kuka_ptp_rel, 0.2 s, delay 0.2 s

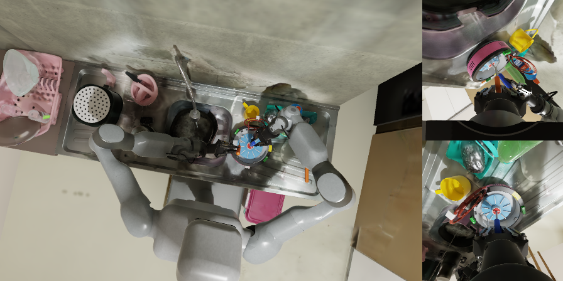R joints 59 52 -119 88 -133 -23 65, 400 -181 142, -33 31 -89, -72 -69 3, 20. L joints -29 -50 105 -113 153 14 15, 358 -108 150, 19 -93 -33, 81 -4 58, 19. Camera 263 3 1490, 8 2 -100, 20 -98 0

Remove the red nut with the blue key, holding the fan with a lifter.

R: PTP_REL {A1 0.99, A2 -1.23, A3 -0.60, A4 1.12, A5 0.91, A6 2.54, A7 -0.87}
R: GRIP(0.0)
L: PTP_REL {A1 -0.86, A2 -0.70, A3 1.18, A4 0.01, A5 -0.52, A6 0.39, A7 1.01}
L: GRIP(0.0)
